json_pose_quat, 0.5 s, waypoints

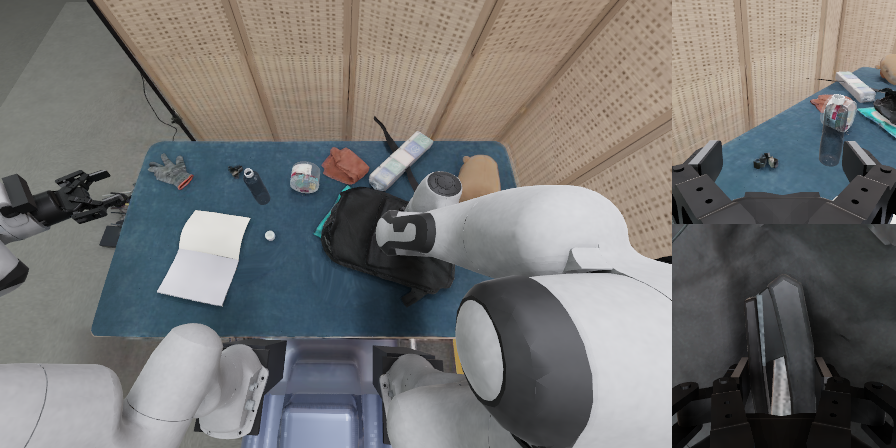R 419 -244 55, 0 -1 -100, -90 -44 0, 43. L 444 563 267, 64 -72 -25, -74 -67 1, 85. Camera 132 -37 857, 37 3 -93, 5 -100 -1
{"right": {"position": [0.419, -0.244, 0.055], "rotation": [0.003, 0.847, -0.531, 0.003], "gripper": 0.043}, "left": {"position": [0.444, 0.563, 0.267], "rotation": [0.253, 0.724, -0.320, 0.557], "gripper": 0.085}}

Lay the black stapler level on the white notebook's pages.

{"right": {"position": [0.419, -0.244, 0.111], "gripper": 0.003}, "left": {"position": [0.444, 0.563, 0.268]}}
